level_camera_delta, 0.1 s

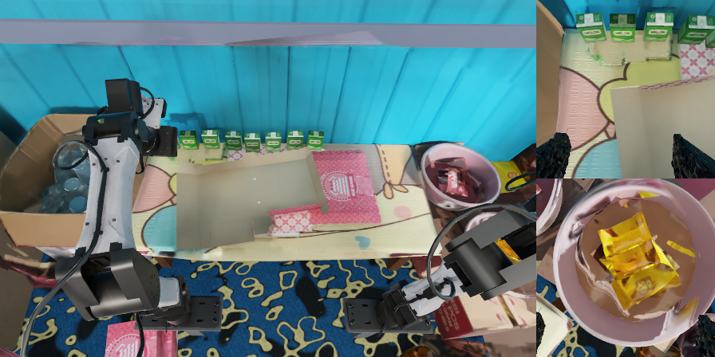R 637 657 293, 28 93 23, 62 1 -79, 94. L -252 590 487, 0 82 57, 100 0 -1, 64. Camera 854, 1 83 55, 100 -1 0

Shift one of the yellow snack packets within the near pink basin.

R500500500500500500501 L500500500500500500499
